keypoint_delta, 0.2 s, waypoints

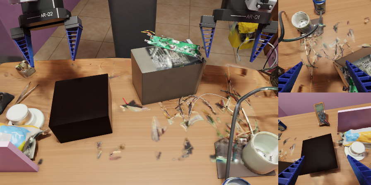R -215 328 372, 14 63 -77, -99 16 -5, 103. L 221 332 385, -9 84 -53, -99 -1 16, 103. Camera 516, -1 77 63, 100 1 0

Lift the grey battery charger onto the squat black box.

R500482486494489489515546546 L504491509490493510474511504
